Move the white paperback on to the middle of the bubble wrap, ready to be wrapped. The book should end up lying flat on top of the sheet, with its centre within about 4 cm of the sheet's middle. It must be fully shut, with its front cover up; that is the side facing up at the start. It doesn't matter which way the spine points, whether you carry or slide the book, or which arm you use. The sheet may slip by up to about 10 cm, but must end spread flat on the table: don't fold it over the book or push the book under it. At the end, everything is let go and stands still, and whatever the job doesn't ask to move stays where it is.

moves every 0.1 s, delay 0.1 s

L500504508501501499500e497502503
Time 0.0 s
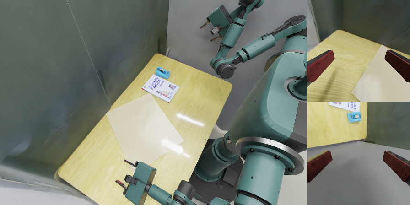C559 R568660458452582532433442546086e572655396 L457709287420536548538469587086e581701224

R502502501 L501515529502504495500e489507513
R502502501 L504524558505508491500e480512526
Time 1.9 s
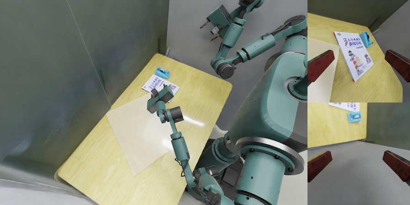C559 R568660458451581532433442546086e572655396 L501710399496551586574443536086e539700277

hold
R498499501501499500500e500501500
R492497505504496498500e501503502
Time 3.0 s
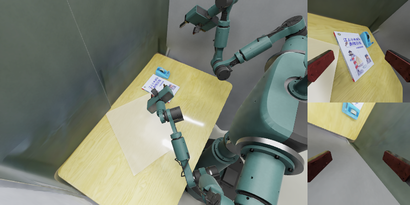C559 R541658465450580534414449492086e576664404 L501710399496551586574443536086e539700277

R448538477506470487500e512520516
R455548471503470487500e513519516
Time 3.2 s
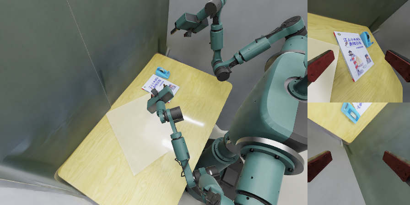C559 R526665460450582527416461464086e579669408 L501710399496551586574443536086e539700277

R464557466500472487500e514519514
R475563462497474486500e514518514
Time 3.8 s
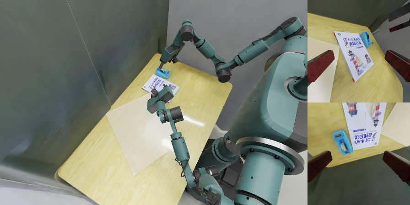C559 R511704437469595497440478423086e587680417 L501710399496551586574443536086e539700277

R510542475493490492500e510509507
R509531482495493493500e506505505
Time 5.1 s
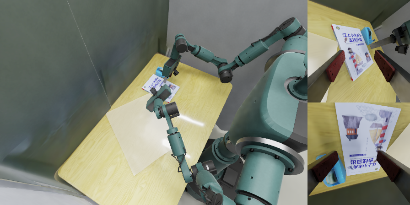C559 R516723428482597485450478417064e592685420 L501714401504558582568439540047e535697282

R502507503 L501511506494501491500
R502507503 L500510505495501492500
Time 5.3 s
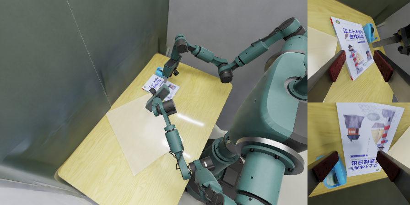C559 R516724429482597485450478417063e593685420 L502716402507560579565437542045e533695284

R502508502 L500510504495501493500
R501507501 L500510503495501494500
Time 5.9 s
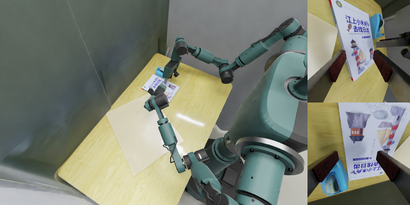C559 R517728430482597484450477417063e595687421 L502724404519567572555433549045e527688291

R500505501 L500506501497501496500
R501504501 L499504502498500497500
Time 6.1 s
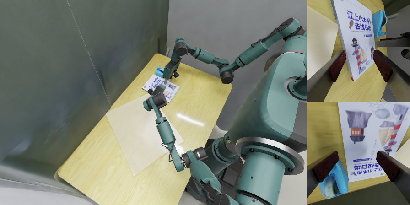C559 R517729430482597484450477417063e595687421 L502726404521568570553432550045e525687292

R501504501 L500505502498500497500
R500504500 L501504501498500497500
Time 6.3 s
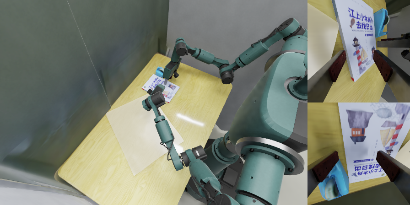C559 R517730430482597484449477417063e595688421 L502727404523569568552432552045e524685293

R500504500 L500503501
R500504500 L500504501
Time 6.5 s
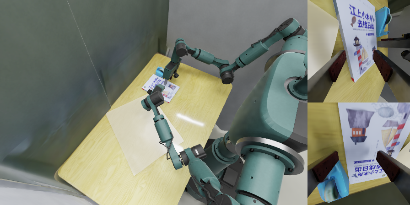C559 R517731430482597484449477417063e596688421 L502728405525570568550431552045e523684293

R500503500 L500504500
R500503500 L500503500
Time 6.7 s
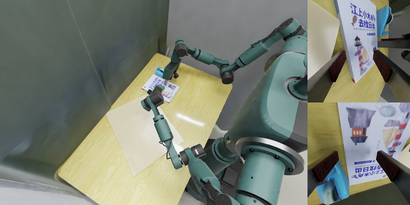C559 R517732430482597484449477417063e596688421 L502729405525570567550431553045e523684294

R501503500 L500503500
R501502500 L500503500
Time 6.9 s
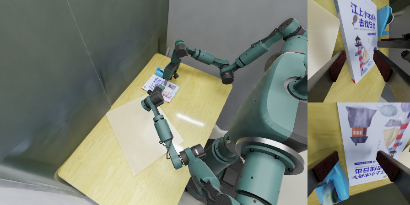C559 R517733430482597484449477417063e596688421 L502729405525570567550431552045e523684294

R500502501 L500502500
R500502501 L500502500
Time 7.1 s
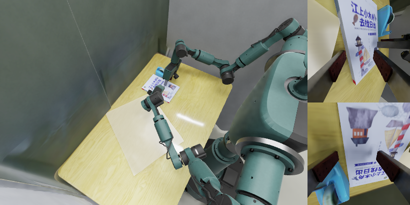C559 R517733430482597484449477417063e596688421 L502730405525569568550431552045e523684294

R500502500 L500503500
R500502500 L500503500
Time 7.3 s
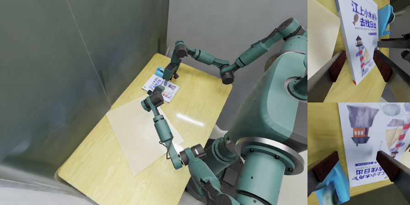C559 R517733430482597484449477417063e596689421 L502730405525569568550431552045e523684294

R500502500 L500502501
R500502500 L500502501
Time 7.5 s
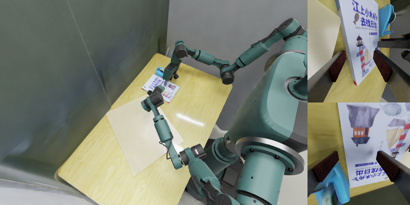C559 R517734430482597484449477417063e596689421 L502731405525570567550431552045e523684294

R500502500 L500502500
R500503500 L500502500
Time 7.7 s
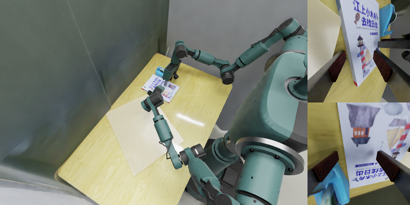C559 R517734430482597484449477417063e597689421 L502731405525570567550431552045e523684294

R500502500 L500503500
R500502500 L500503500
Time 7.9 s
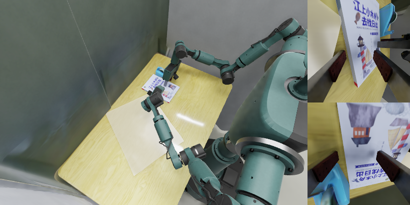C559 R517735430482597484449477417063e597689421 L502732405525569568550431552045e523684294

hold
hold
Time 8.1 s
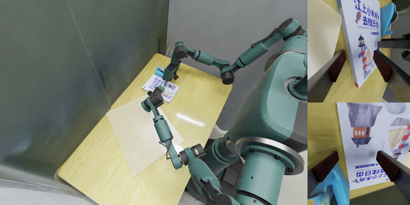C559 R517735430482597484449477417063e597689421 L502732405525569568550431552045e523684294

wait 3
R500501500
R500502500
R500502500
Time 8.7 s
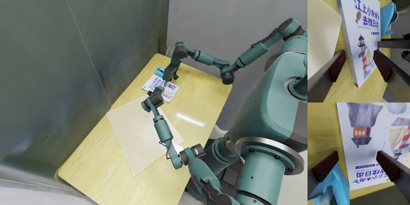C559 R517735430482597484449477417063e597689421 L502732405525569568550431552045e523684294

R500502500
R500502500
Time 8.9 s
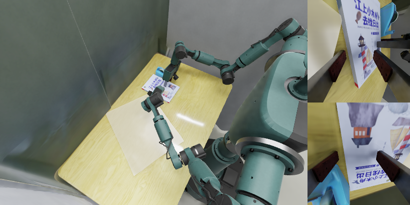C559 R517736430482597484449477417063e597689421 L502732405525569568550431552045e523684294

R501503500 L500501500
R500500500 L500500500
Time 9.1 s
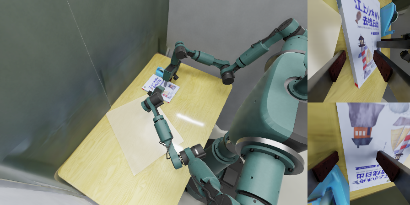C559 R517736430482597484449477417063e597689421 L502732405525569568550431552045e523684294

R500500500 L500500500
R501500500
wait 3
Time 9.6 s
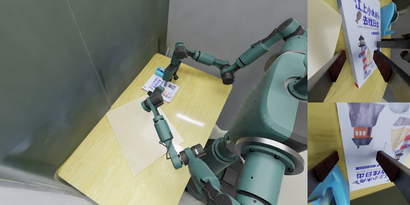C559 R517736430482597484449477417063e597689421 L502732405525569568550431552045e523684294

L500502500
L500504500
L500503500
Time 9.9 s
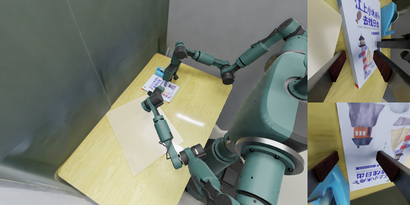C559 R517736430482597484449477417063e597689421 L502733405525569568550431552045e523684294

L500500500
hold
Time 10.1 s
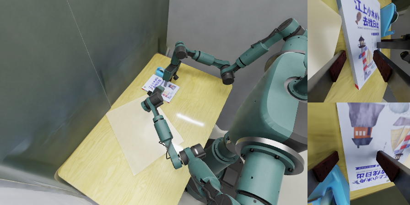C559 R517736430482597484449477417063e597689421 L502733406525569568550431552044e523684294

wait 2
R498500497
R495499494
R494500492
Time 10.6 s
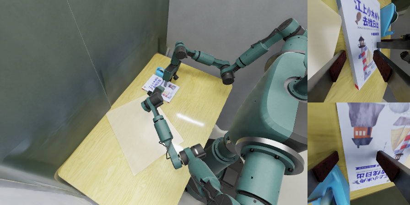C559 R517736430482597484449477417063e597689421 L502733406525569568550431552044e523684294

R494500492
R494499491 L500499500
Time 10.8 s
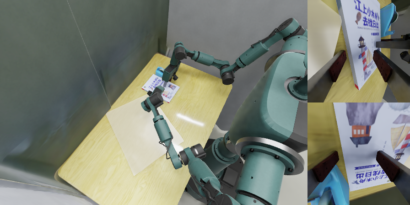C559 R517736430483597485448478417063e596689420 L502733406525569568550431552044e523684294

R500500500500500500500 L500500500
R500500500500500500500 L500500500
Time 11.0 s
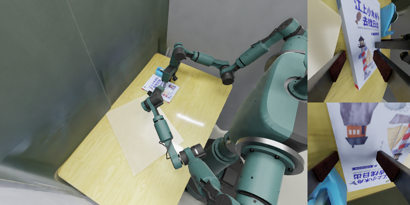C559 R516736428482597485448478417063e596688420 L502733406525569568550431552044e523684294

R497501495
R498500497
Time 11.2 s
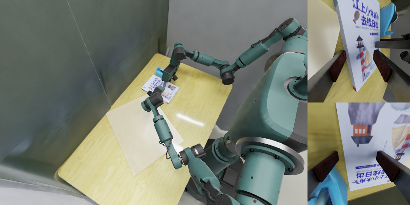C559 R516736428482597485448478417063e596688420 L502733406525569568550431552044e523684294

hold
hold
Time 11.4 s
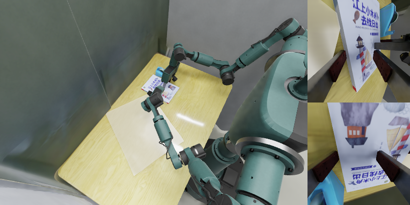C559 R515736427482597485449478417063e596688419 L502733406525569568550431552044e523684294

hold
R498500496
R495500492 L500499500
R495499491 L500497500
